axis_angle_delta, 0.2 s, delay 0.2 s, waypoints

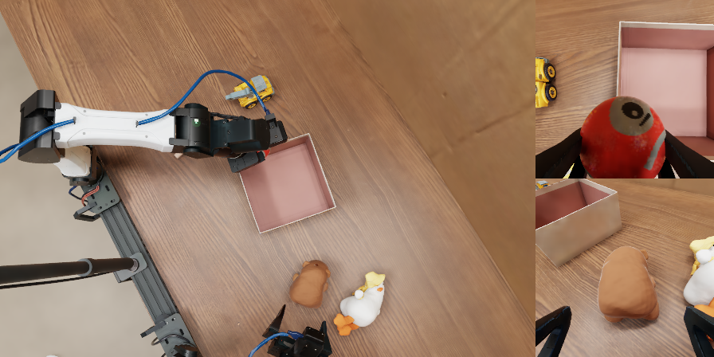R 282 -297 103, 65 57 -50, 61 -78 -9, 93. L 376 79 166, 44 -8 -90, -17 -98 0, 48. Camera 282 -126 1129, 8 14 -99, 87 -49 1

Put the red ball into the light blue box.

right position: 0.0 -0.1 0.1; rotation: 0.97 -0.14 0.20 0.4
left position: 1.0 -2.3 -1.5; rotation: 0.44 0.76 0.48 2.4; gripper: 0.7
